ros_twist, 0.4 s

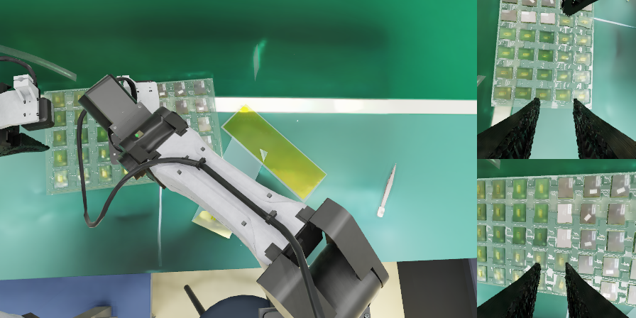R 345 88 57, 34 19 -92, 14 -98 -14, 32. L 342 247 83, 0 -52 -86, -99 -13 7, 43. Camera 131 -2 712, 26 -13 -96, -4 -99 12

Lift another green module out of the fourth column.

right_twist: {linear: {x: 0.001, y: 0.011, z: -0.035}, angular: {x: -0.08, y: 0.00, z: 0.00}}
right_gripper: {position: 0.032}
left_twist: {linear: {x: 0.002, y: 0.000, z: 0.001}, angular: {x: 0.01, y: -0.01, z: 0.00}}
left_gripper: {position: 0.044}
